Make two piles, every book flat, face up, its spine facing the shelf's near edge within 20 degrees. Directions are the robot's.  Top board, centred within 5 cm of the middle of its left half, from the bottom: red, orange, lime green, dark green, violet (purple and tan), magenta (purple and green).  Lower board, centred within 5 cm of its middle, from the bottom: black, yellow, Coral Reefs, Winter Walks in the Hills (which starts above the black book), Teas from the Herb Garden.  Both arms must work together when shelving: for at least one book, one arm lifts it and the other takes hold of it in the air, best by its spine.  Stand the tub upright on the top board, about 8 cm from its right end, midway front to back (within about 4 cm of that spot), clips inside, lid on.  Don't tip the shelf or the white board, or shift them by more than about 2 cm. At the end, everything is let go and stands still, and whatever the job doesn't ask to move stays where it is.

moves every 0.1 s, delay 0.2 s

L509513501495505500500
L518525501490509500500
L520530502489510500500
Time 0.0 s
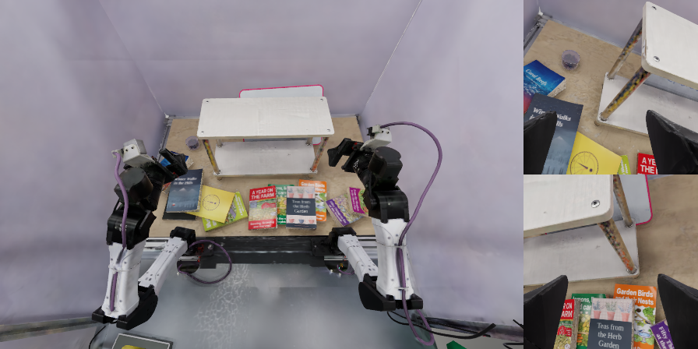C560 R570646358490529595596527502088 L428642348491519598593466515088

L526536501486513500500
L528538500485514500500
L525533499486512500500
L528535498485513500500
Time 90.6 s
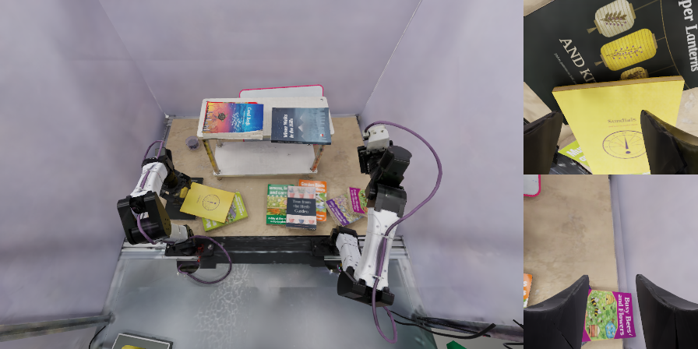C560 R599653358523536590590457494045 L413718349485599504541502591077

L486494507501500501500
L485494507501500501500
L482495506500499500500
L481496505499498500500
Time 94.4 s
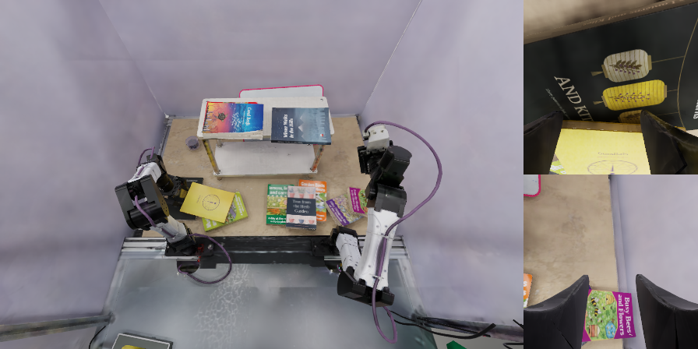C560 R599653358523536590590457494045 L411730349496600500528502596077

L535501488500493500500
L535502485499492499500
L535501484498492499500
L534501483498491499500
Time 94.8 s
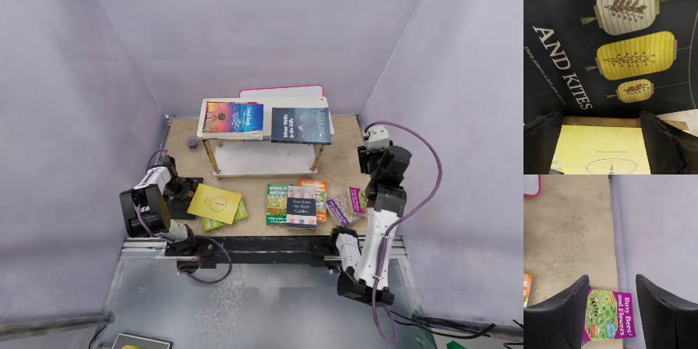C560 R599653358523536590590457494045 L419729348495600503526499597077

L535500482497491499500
L535502479496491499500
L535503479496491499500
L531504479495491499500
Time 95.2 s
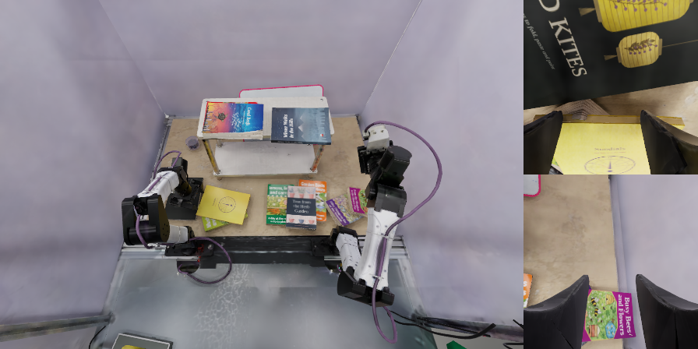C560 R599653358523536590590457494045 L431728346495600505521496598077

L527504480495491499500
L522504482495492500500
L514504485496493500500
L511504486496494500500
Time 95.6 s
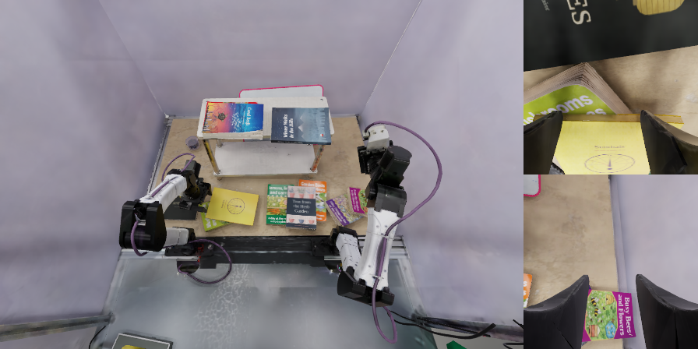C560 R599653358523536590590457494045 L440727343495600504516497599077

L509504487496495500500
L510504487496497500500
L510504487496497500500
L510504487496498500500
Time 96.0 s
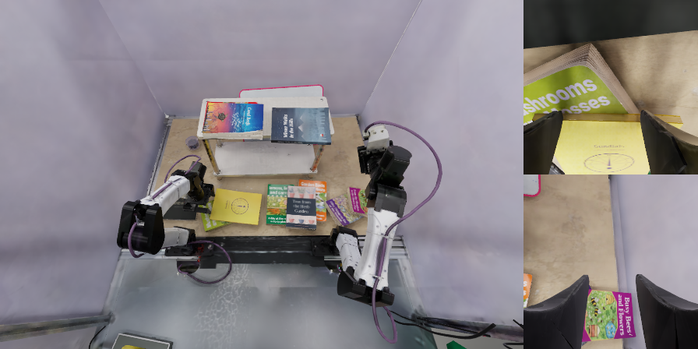C560 R599653358523536590590457494045 L443727341495600503513497599077

L509504487496498500500
L509505487496498500500
L506504488496498500500
L503504489496499501500
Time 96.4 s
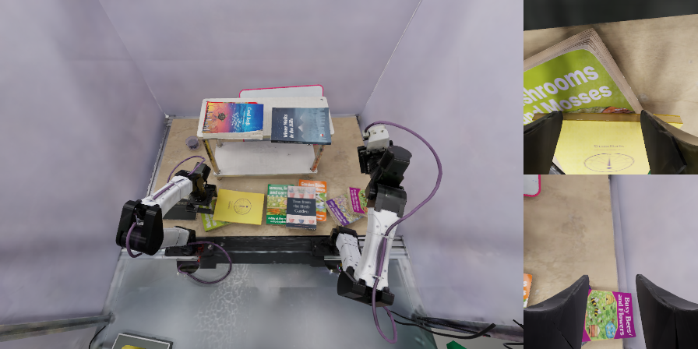C560 R599653358523536590590457494045 L446727341495600503511497599077

L501504489496499501500
L500504490497500501500
L500504490497500501500
L500504490497500500500
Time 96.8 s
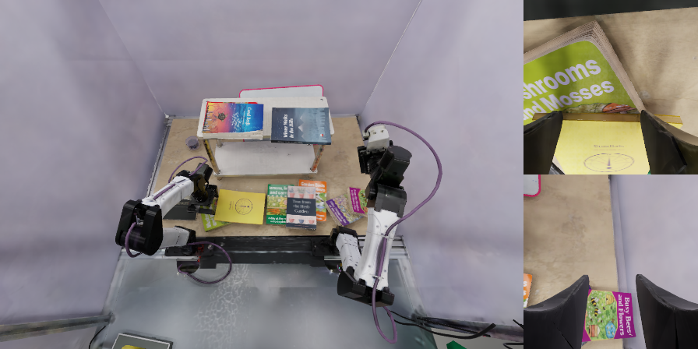C560 R599653358523536590590457494045 L447727340495600503510498599077

L499504491497500500500
L499503493
L500501496
hold
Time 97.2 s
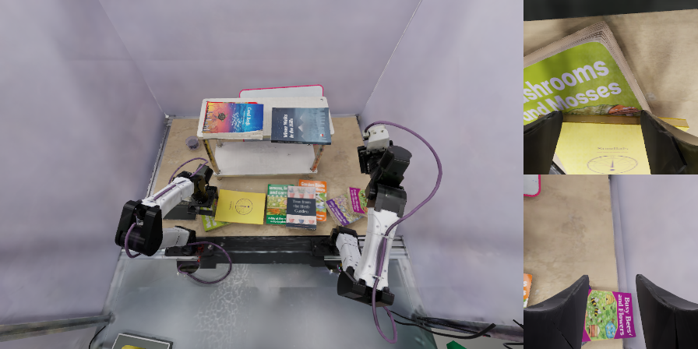C560 R599653358523536590590457494045 L447728338495600501509499600077

hold
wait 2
R485504503499492497500 L494488501
R471509506498485494500 L488476501
R462512508497481492494 L476468503500501501500
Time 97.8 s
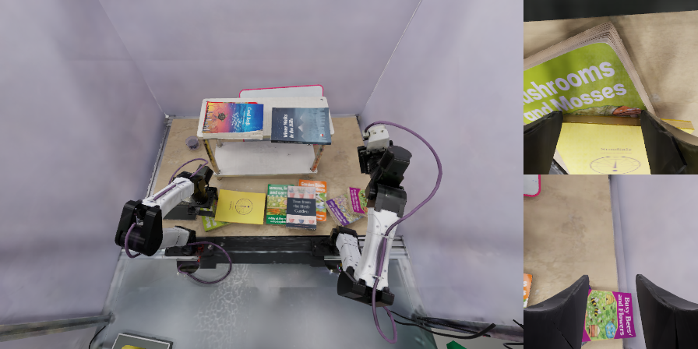C560 R599653358523536590590457494045 L447728338495600500510500600077

R463517508496481491494 L467463507502501502500
R472518507495485491495 L463467507502502504500
R476517506496487491500 L458474502500506505490
R476516506496488492500 L454478501500509506490
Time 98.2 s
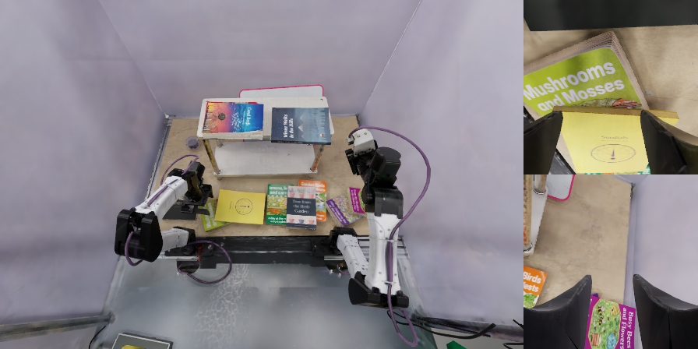C560 R588654360506536593586451513040 L441721338496600500507500600077

R474516506497487492500 L450480502501510506492
R482514505497491494500 L460483503502510506500
R476517506497489492494 L463488510503517506488
R470519507496486491494 L464493516504524506488
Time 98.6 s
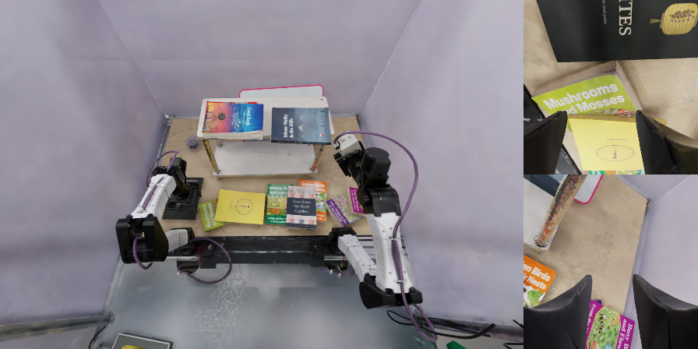C560 R579657361494538592579446527039 L429716337494600499508501600068

R472519507496487492500 L469495518504521505491
R470521507496486491500 L468501523504523505488
R469521507496486490500 L470504529505525505489
R472519506497488491500 L473504529506521504492
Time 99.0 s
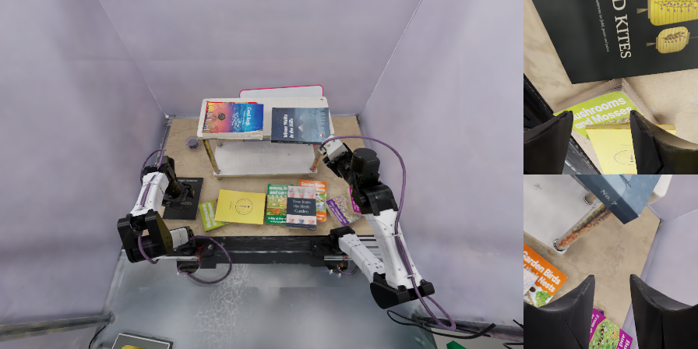C560 R570660362483541590570442540034 L422715337493600498523503597055

R467520506497486490494 L470505531507522504488
R467521506497486489494 L469505531508523504488
R472519504498488491495 L471503530508521504491
R467520504497486490500 L469504530507522504487
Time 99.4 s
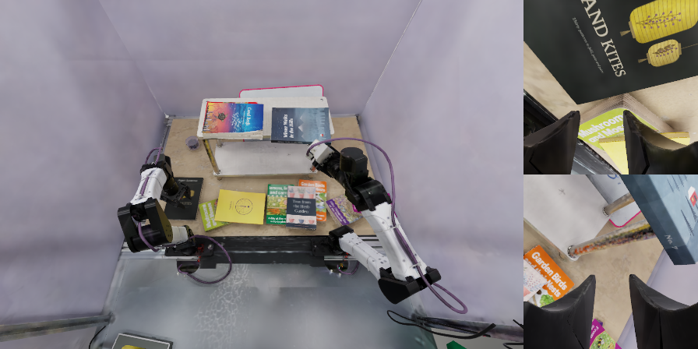C560 R559664363471545584557437553028 L416719341493600499544504590035

R466521503498485490500 L467503530508523504488
R469519503498487490500 L468501529508521504491
R464520502499485490494 L465501529508521504487
R463521502499485489494 L464499529508523504488
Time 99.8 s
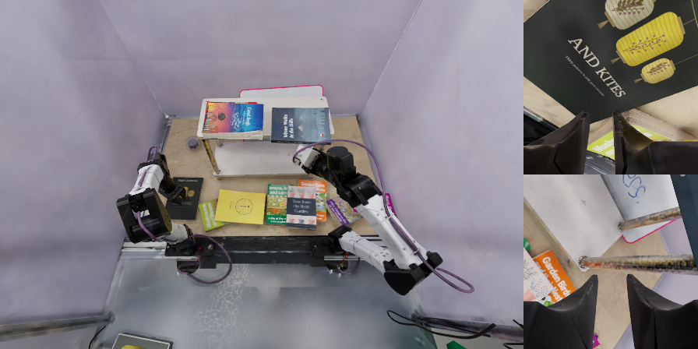C560 R549667364463549579544435562027 L411721344493600501558503581023

R466519501499486490500 L465499527507521504491
R464519501499485490500 L462499527507522504493
R463518501500485490500 L461499526507523504494
R463515501500485492500 L461498525507521504500
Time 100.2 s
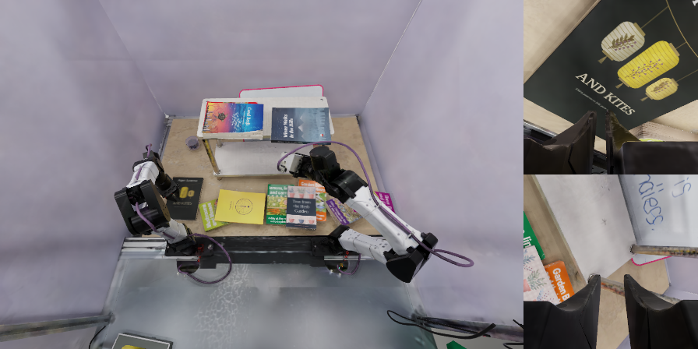C560 R538673364455555570527433569022 L404723347494600503572502569010

R459514500501484492494 L459498525508522504496
R458511500501484493494 L459498524508523504500
R457508500502484493495 L460498524508522504500
R455508500502483493500 L459499524508522504500
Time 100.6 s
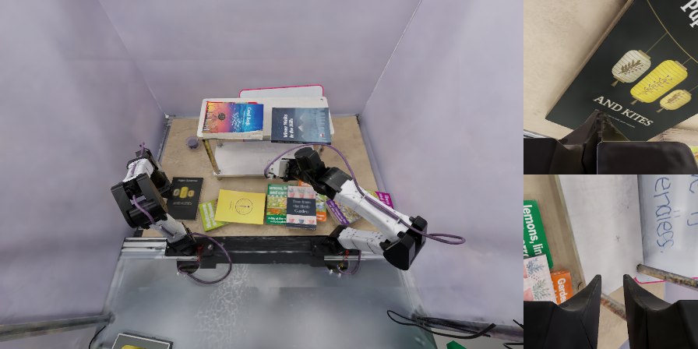C560 R528680364452562562509433573018 L396724350495600505584501555000

R454510499502482493500 L458499524507522504500
R455510498501482494500 L458499523507522504500
R453512496501482494494 L466498520507516504500
R453512496501481494494 L476497517507511504500
